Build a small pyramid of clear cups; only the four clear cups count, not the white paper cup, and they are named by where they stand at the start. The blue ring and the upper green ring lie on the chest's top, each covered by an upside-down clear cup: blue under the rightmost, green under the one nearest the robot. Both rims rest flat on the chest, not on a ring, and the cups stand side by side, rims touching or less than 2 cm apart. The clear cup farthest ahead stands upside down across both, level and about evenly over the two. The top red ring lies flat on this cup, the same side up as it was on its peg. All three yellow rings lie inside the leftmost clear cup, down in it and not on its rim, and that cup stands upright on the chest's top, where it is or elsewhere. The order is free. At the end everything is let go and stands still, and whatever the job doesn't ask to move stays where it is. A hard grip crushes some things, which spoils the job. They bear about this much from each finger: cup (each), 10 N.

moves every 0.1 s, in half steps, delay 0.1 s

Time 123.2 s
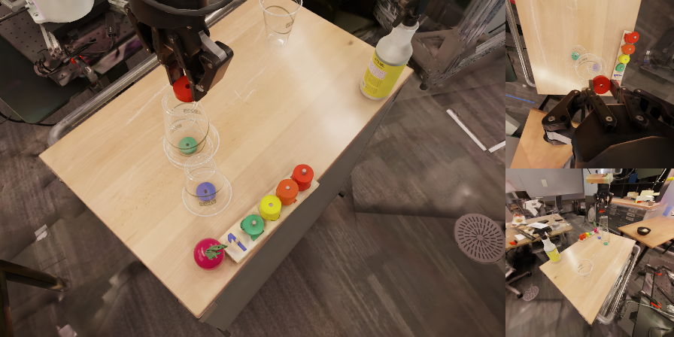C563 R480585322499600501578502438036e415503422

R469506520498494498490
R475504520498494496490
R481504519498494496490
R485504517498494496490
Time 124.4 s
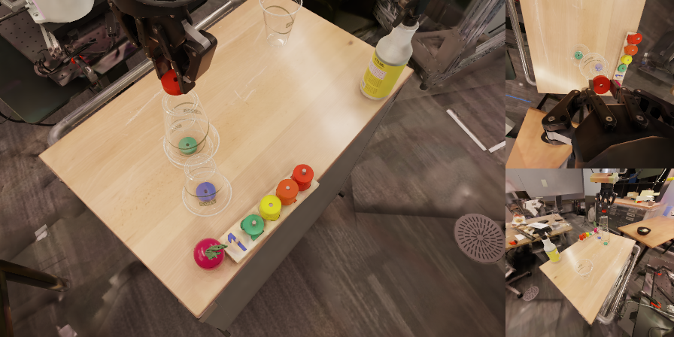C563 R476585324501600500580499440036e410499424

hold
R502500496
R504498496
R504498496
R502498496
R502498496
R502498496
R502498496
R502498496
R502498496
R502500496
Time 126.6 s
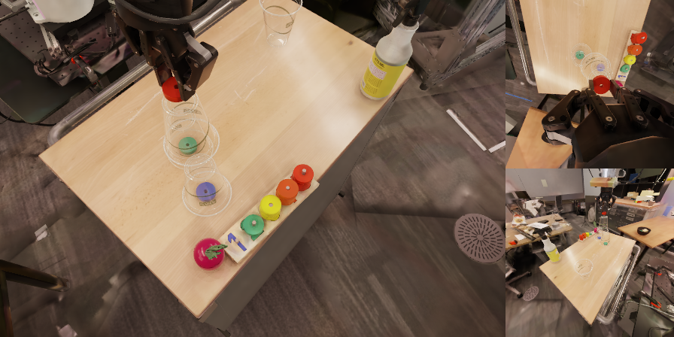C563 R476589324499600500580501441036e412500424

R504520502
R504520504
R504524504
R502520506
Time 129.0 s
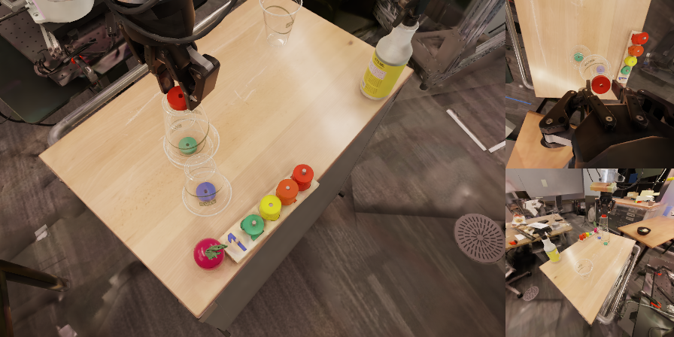C563 R476593325500600501580500440050e412500424

R500498498500500502508
hold
hold
hold
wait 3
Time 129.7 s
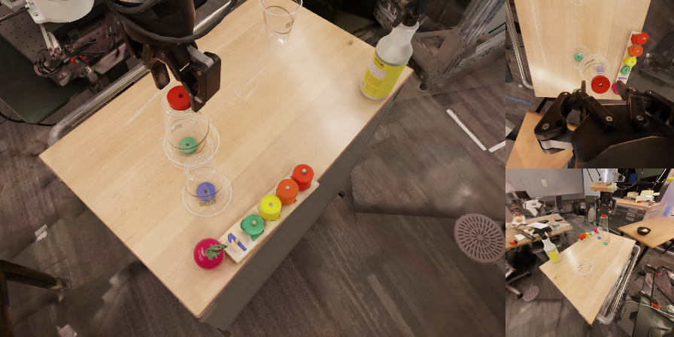C563 R476593324501600500580500440062e412500424

hold
R502476498
R504452494
R529452476496502504500
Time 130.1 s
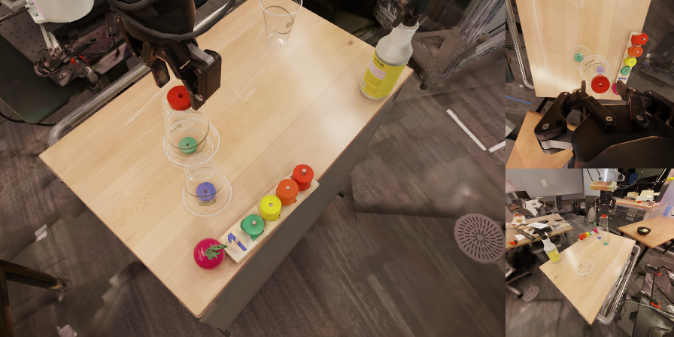C563 R477591325500600501580500440062e412501423

R550460461492504506500
R567476450491506509500
R581506445487508515500
R589530442483510517500
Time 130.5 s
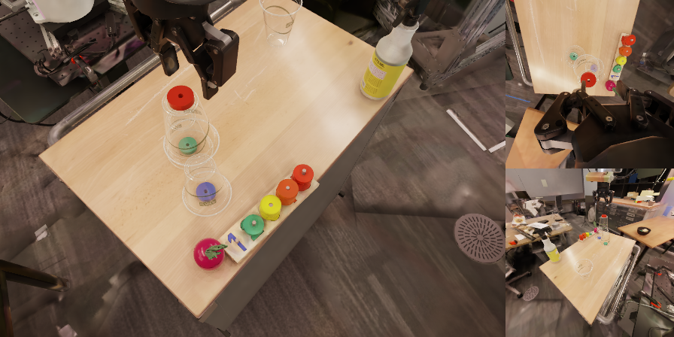C563 R483583322500600499580499440062e416503422

R593544442479512521500
R569540454483510517500
R557550456483510517500
R548560459483510517500
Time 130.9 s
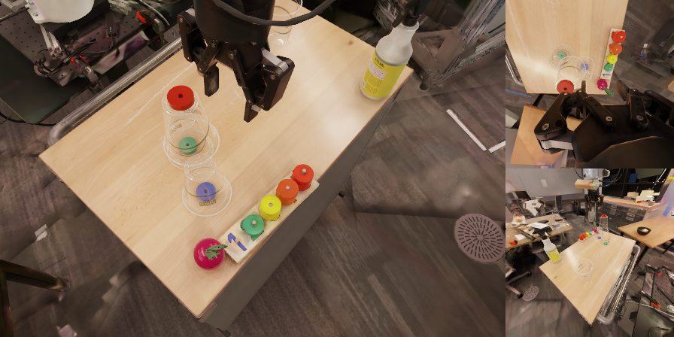C563 R495588316493599492578501437062e426512418

R548568459481510517500
R540558465483508513500
R540564465483508513500
R542570463481508511500
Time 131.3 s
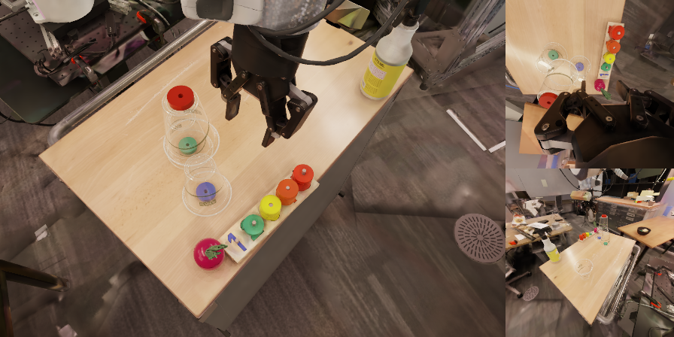C563 R500598313485598487575503434062e434521415

R546578461479508511500
R542566463481506509500
R544570463481504509500
R546570461481504509500
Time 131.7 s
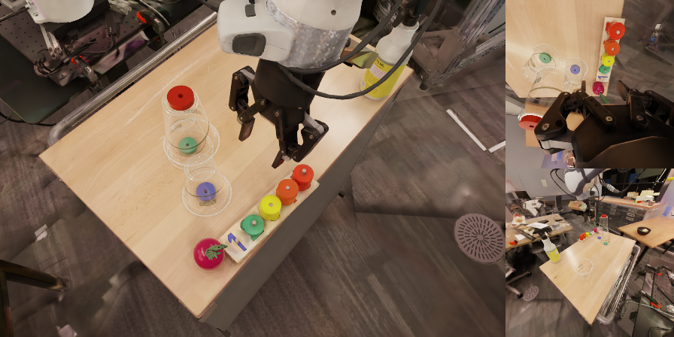C563 R504609311479596483573504431062e439530413

R546570459479504509500
R538558464482504507500
R530552466484504505500
R524544470486502505500
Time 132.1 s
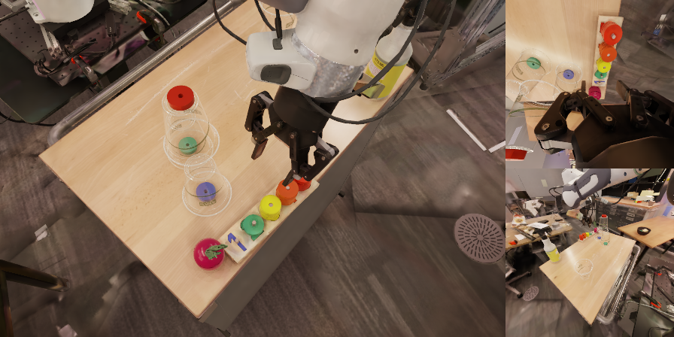C563 R509619308474594479571503430062e443540410

R518536473488502503500
R517530477488502503500
R517526479490502503500
R515516481490500501500
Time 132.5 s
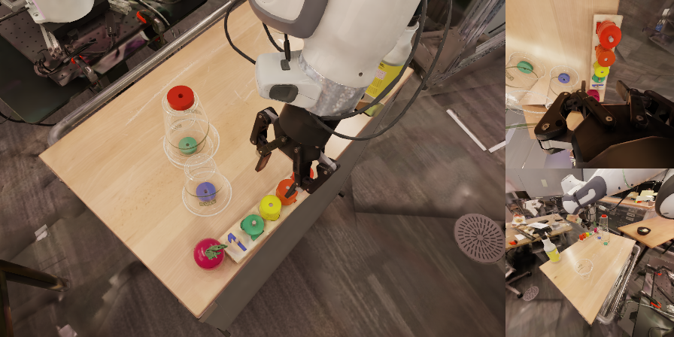C563 R510625306472593476570503429062e445546408

R513514483492500500500
R509514485492500500500
R509516485494500500500
R509518485494500500500
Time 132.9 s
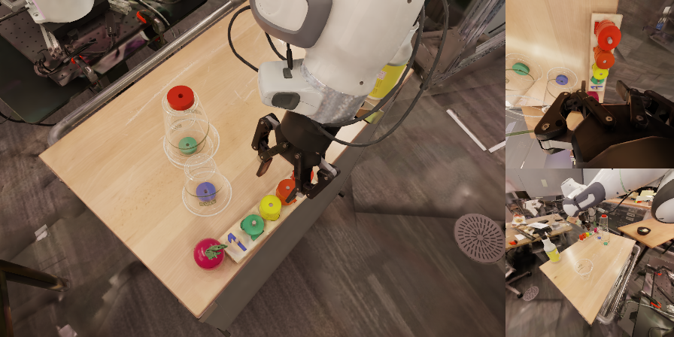C563 R510627306472593476570503429062e445549407

R509516487494500498500
R509512489494500498500
R511506491494500498500
R513502491494500498500
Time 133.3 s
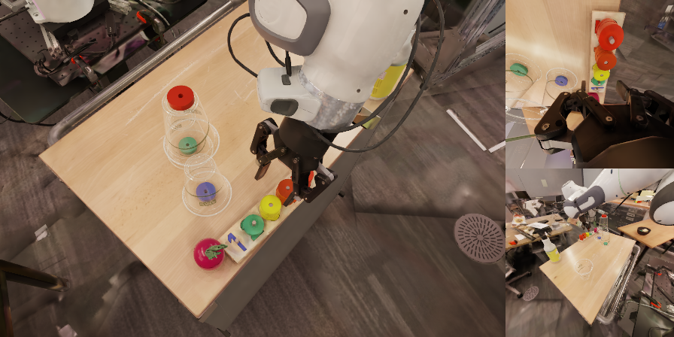C563 R510629305471593476570503429062e445550407

R513502491494500498500
R511502491494498498500
R509504491
R506502494
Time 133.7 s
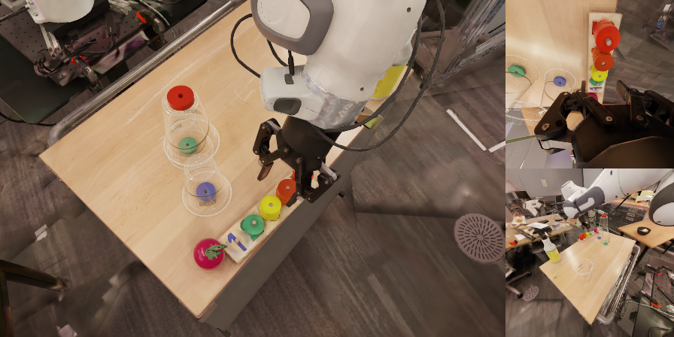C563 R511629305472592474570502429062e445551407

R502502496
hold
hold
hold
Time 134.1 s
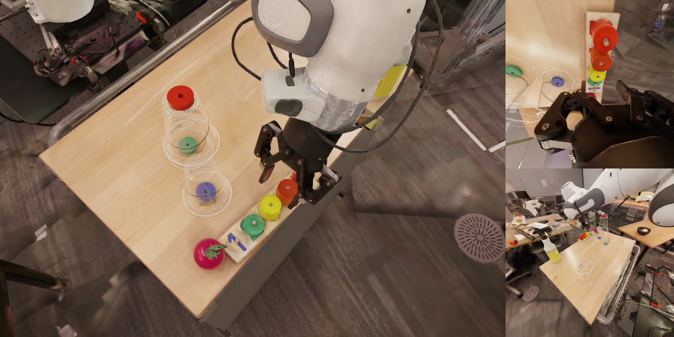C563 R511630304472592473570500429062e445551407

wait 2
R498510500
R496522498
R494534496
R492542495
R490544497
R492542496
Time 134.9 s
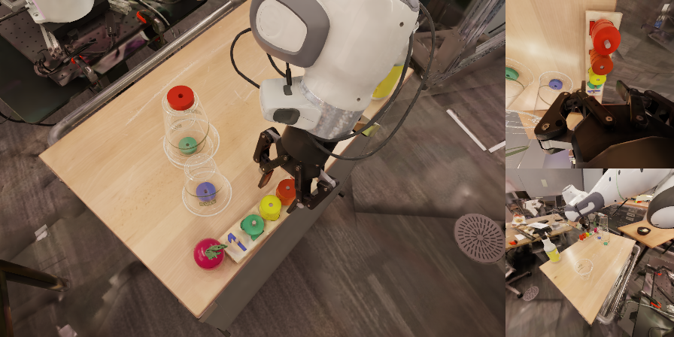C563 R511634303472592473571500429062e445553406

R492530498
R494524500
R494522500
R494520500
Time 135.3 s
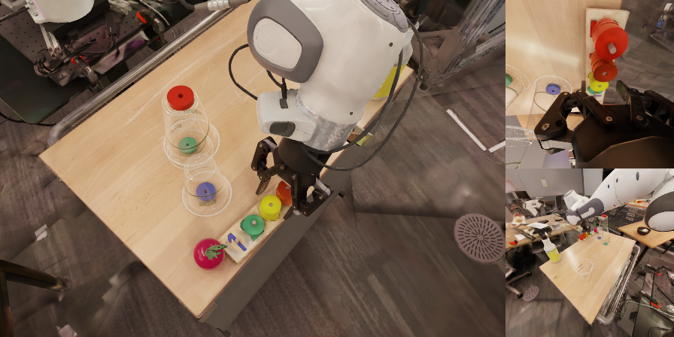C563 R510639302472592473571500429062e445555405

R494518500
R494518500
R494520500
R494520502
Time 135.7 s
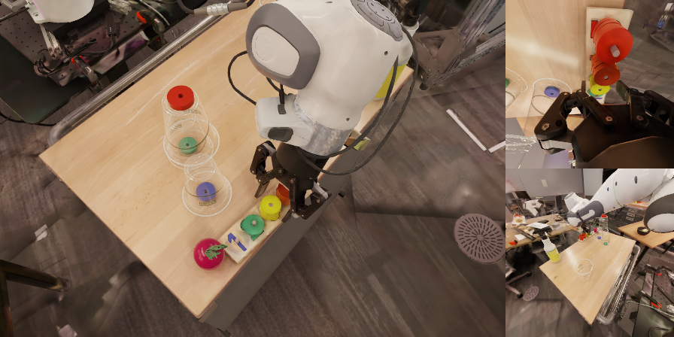C563 R510641302472592473571500429062e445556405

R496516502
R496510502
R496506502
R496502502
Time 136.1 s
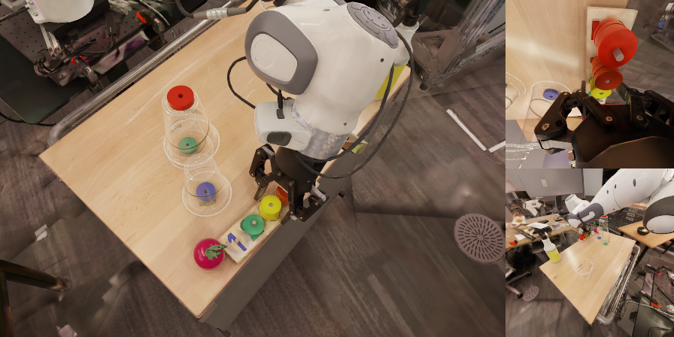C563 R510644302472592472571501429062e445557405

R496502502
R496502502
R496502504
R498502504
R498502504
R498500504
R500500504
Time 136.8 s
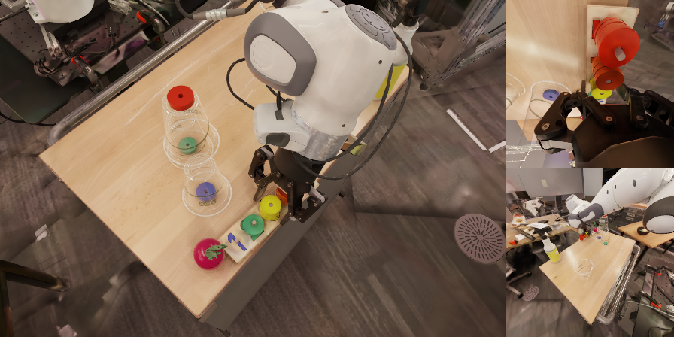C563 R509644301472592472571500429062e445557405

R500498504
R500498504
R500498504
R500498504
R500496504
R502496506
R500496504
R500498504
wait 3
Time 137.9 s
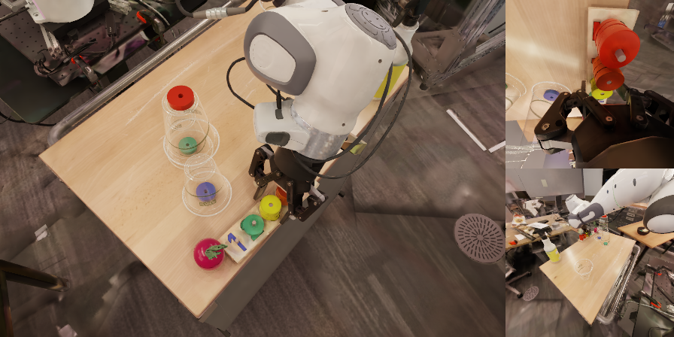C563 R509644302472592473570500429062e446557405

hold
hold
R500500500500500500463
R500500500500500500463
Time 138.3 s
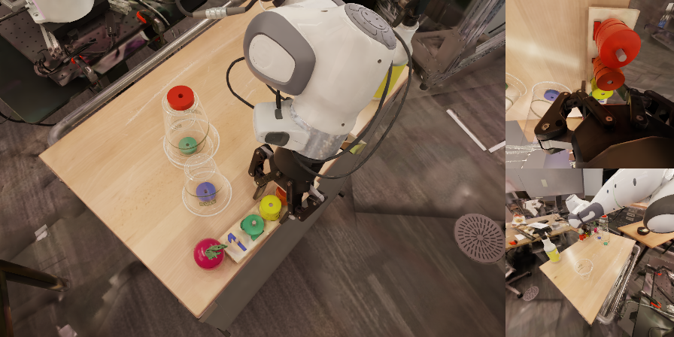C563 R509644302472592473570501429060e446557405

R500500500500500500467
R500500500500500500476
R500500500500500500485
R500500500500500500488
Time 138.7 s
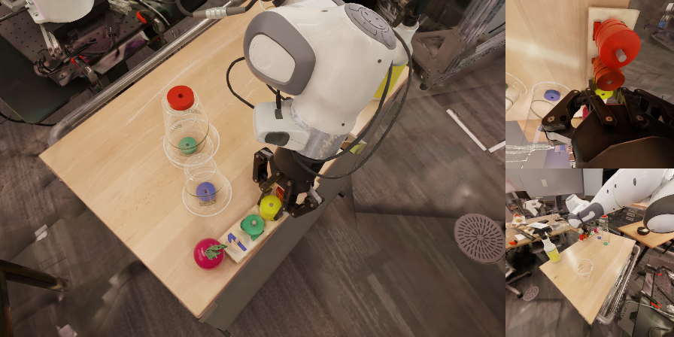C563 R509644302472592473570501429037e446557405

R500500500500500500488
R500500500500500500488
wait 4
R500486500
R500470500
R500458500
R498450500
R492444500
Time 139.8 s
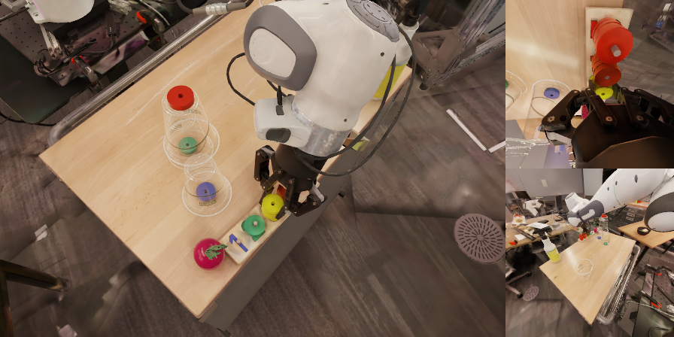C563 R510641302473592473570499429037e445555405

R488440503
R474426496508502494490
R461414488515504485490
R454410499522506475490
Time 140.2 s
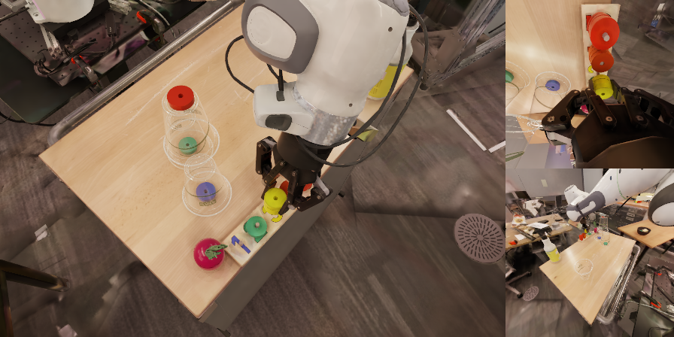C563 R510632301476593473569497428037e444550405

R452412509528508464490
R467432546531508458490
R483450577531506456490
R496472604529504458490
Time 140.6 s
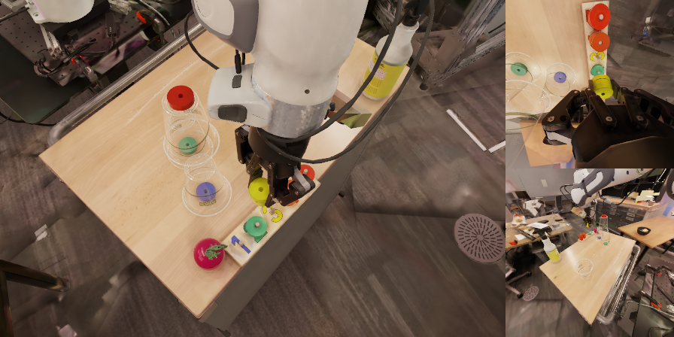C563 R505620301491599485563494423037e438536406

R503486616526504460490
R502492604522504467490
R498494602518504469490
R498492600518504469490
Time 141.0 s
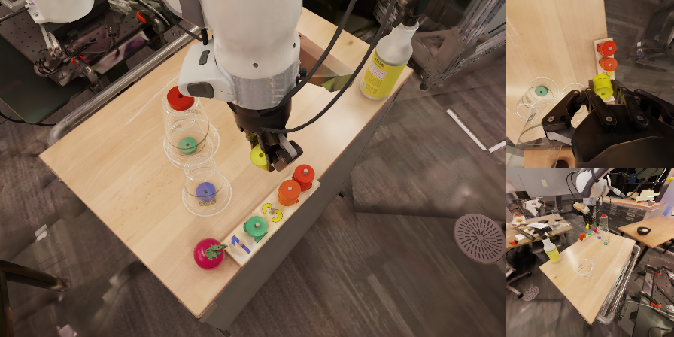C563 R507618316510599499559493419037e431521411

R500492594516504471490
R500490594516504471490
R502488592516506469490
R501486584514506469490
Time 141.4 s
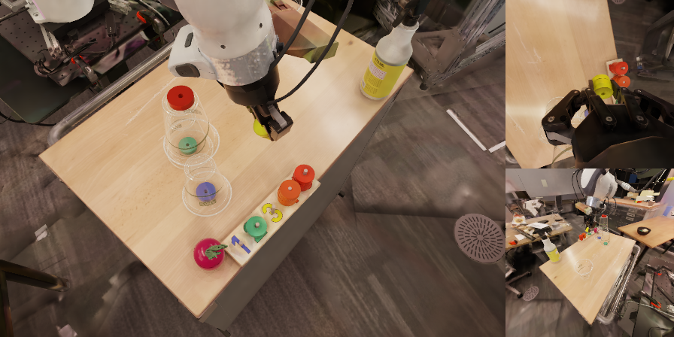C563 R509619331525596508555493416037e425512415

R501486584514506469490
R501484584514506467490
R501484576514506469490
R501482576514506469490
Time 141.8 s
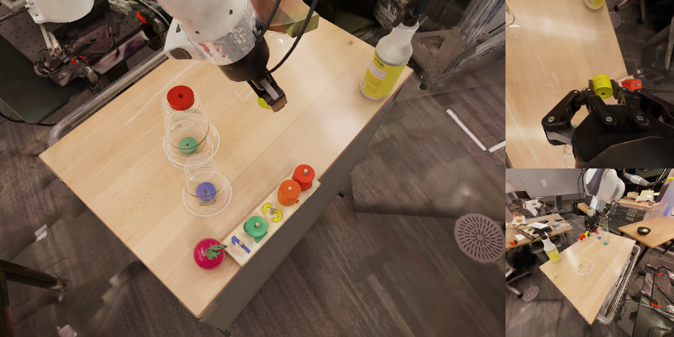C563 R511619346540590515550493414037e419506420

R503482574514508467490
R502482568512508469490
R504486570514508467490
R504488570514508467490
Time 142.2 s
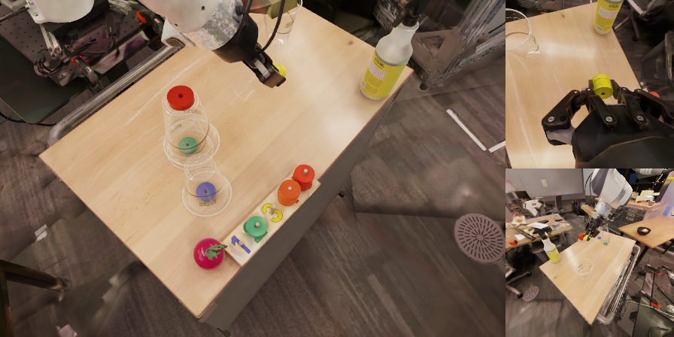C563 R513619361554581522545494411037e414502423

R505490556512508469490
R505500554514508467490
R509508554516510463490
R508506534512508469490
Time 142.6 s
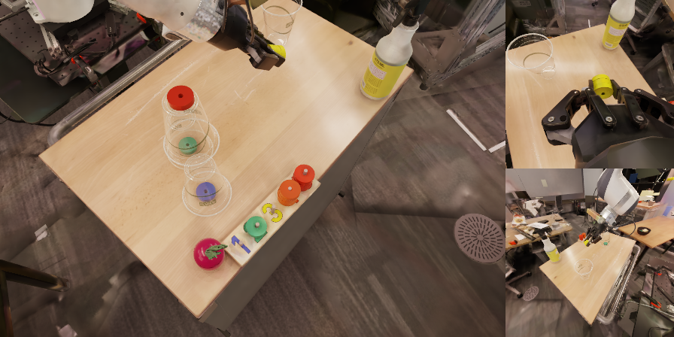C563 R514620374567569526540496408037e412500424

R507522524514506467490
R511536515518508461490
R514532501514506467490
R513552489512506469490
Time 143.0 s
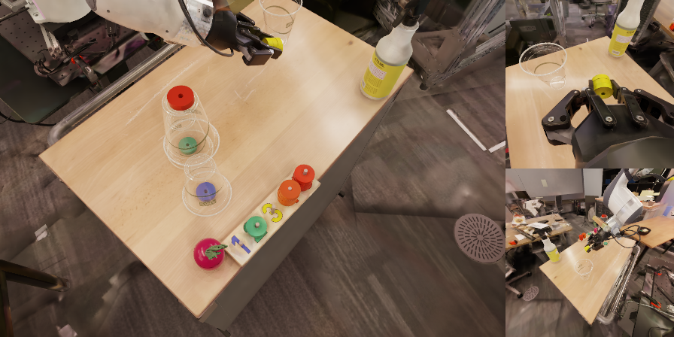C563 R513625382578556528535499406037e412500423

R517558483510506471490
R521556481510506473490
R521554477507504480490
R520546473505502484490
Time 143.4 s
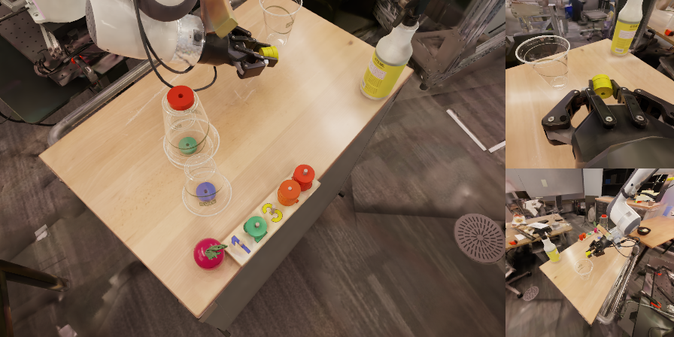C563 R512634385584546529532501405037e416505417

R524534468501502486490
R528524464499502488490
R528518464499500488490
R528516464499500490490
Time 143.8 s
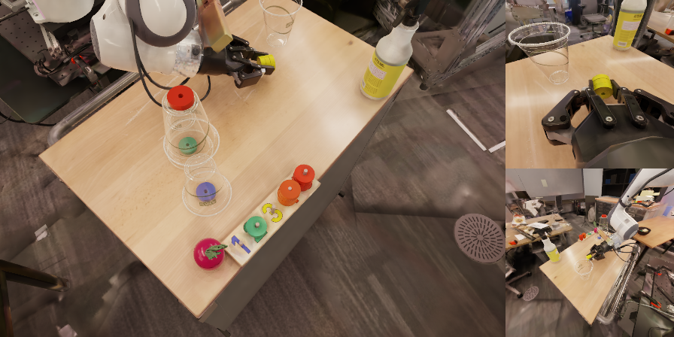C563 R512640386586543529531502405037e419509414

R526516464499500490490
R526518462499502490490
R526518464499502490490
R526514464500502492490
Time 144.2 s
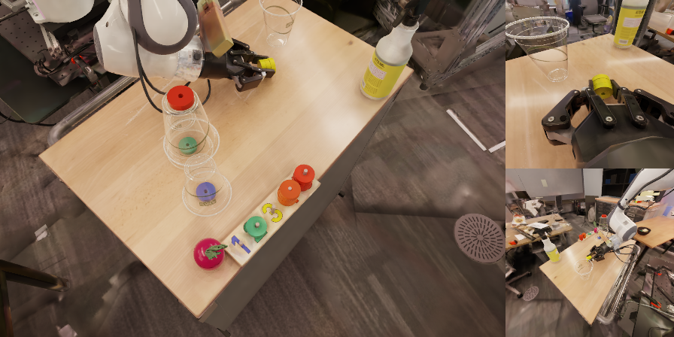C563 R512642386586542530532502405037e420511412

R524508464498500492490
R524502464498500492490
R524500464498500492490
R524500464500502492490
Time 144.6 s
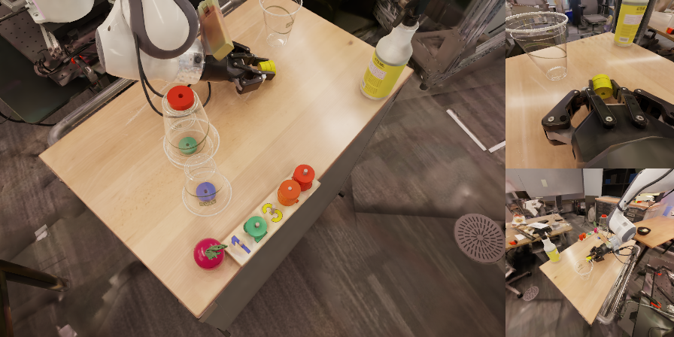C563 R512644386586542530532502405037e421512411

R522500465500502492490
R520500469500500492490
R515502477
R509502489
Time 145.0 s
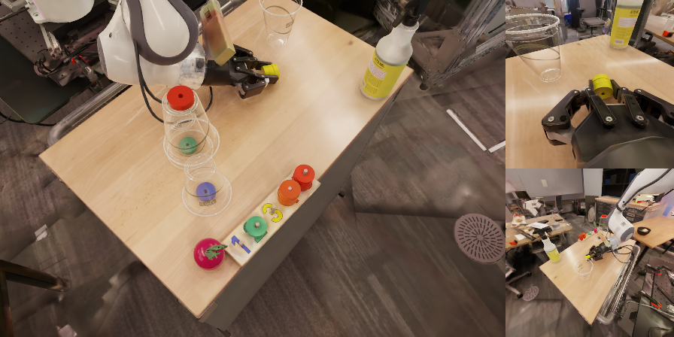C563 R514643382587540529531501405037e422513409

R504502500
R500498504
R498498506
R496498504
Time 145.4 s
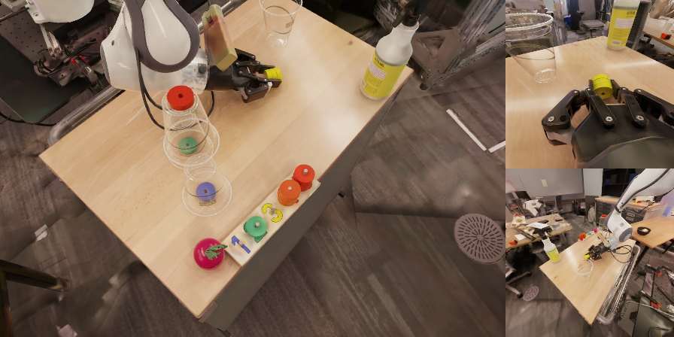C563 R516644381588538529531501405037e422515408

R496498504
R494498502
R494498502
R494498502
R496498502
R496498502
R496498502
R496498502
R496498500
R496498500
R496498500
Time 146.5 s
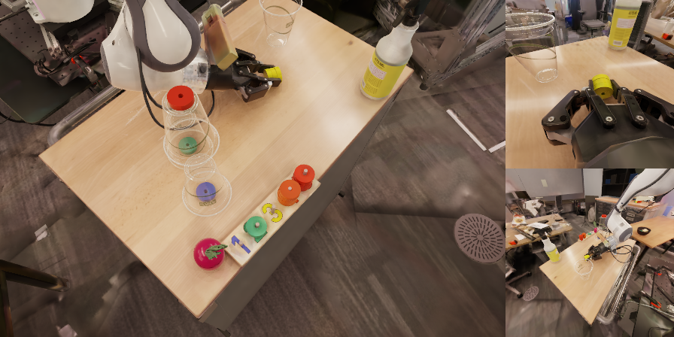C563 R516644381587538530532500405037e422515408

R496498500
R496498500500502502525
R498498502500502502525
R500498502500502502525
R502498500500502500516
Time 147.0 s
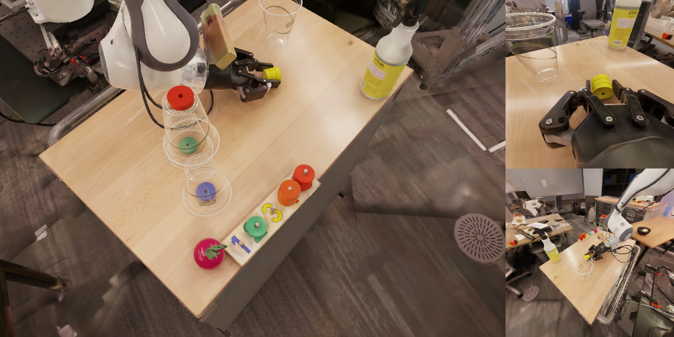C563 R515644381587539529532500405051e422515408

R502500500500502500507
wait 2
R504502500
R504500500
R504500500
hold
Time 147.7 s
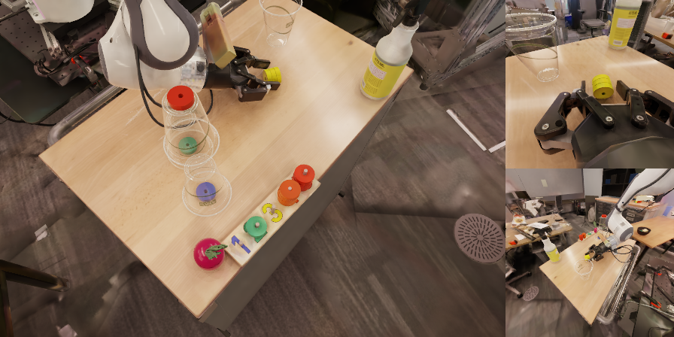C563 R515644382587539529532500405062e422514408

hold
R502478498
R500456498
R500438500494494502500
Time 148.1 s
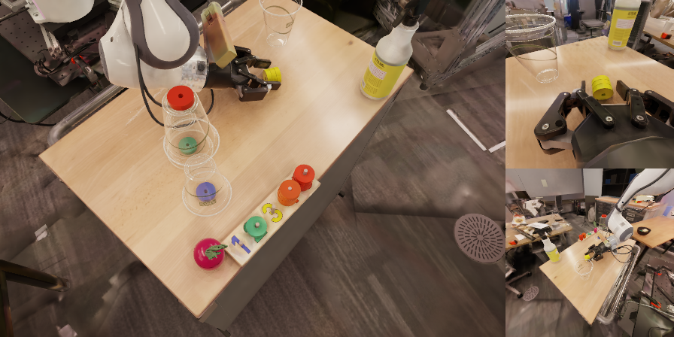C563 R515643381588539529531500405062e421514409

R498426502490486507500
R495442508481474511500
R491462509475464516500
R489482509471460518500
